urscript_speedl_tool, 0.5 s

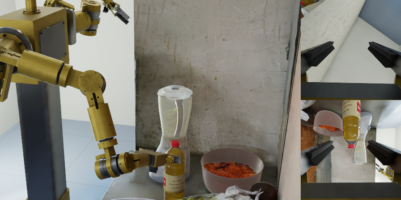R 64 797 1536, 37 37 85, -92 0 39, 90. L -110 452 2339, 73 65 -19, -9 38 92, 91. Camera 1060, 0 35 94, 100 0 0

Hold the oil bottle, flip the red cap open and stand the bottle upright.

speedl(in_tool([0.042, 0.008, 0.187, -0.04, 0.02, -0.01]), a=5) # right
rq_move(0) # right
speedl(in_tool([0.000, 0.000, 0.000, 0.00, 0.00, 0.00]), a=5) # left
rq_move(0) # left
